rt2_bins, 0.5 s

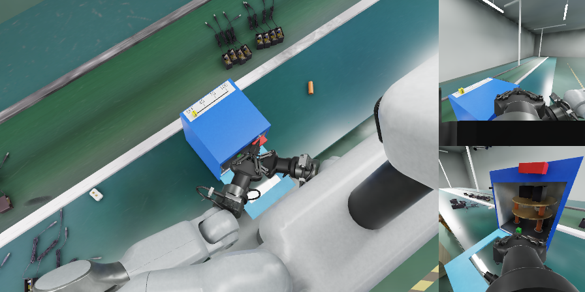R 274 2 85, 69 58 -43, 64 -77 0, 0. L 259 -26 289, 49 -83 -26, -86 -51 1, 0. Camera 89 247 1242, 22 -18 -96, -58 -81 1

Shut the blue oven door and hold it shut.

0 97 99 133 134 122 150 255 128 128 128 128 128 128 255
